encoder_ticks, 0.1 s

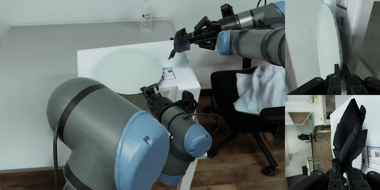R joints -91 -120 -93 -40 157 16, 665 -225 391, 11 92 -37, -4 -37 -93, 11. L joints -135 -137 -103 25 154 57, 536 -62 280, 89 38 -25, -23 -10 -97, 8. Camera -122 -3 961, 68 -5 -73, -8 -100 0
1018,679,986,1591,3837,2233,11,510,488,875,2336,3805,2692,8

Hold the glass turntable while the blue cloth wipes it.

1018,679,986,1591,3837,2233,0,509,482,877,2346,3809,2702,26
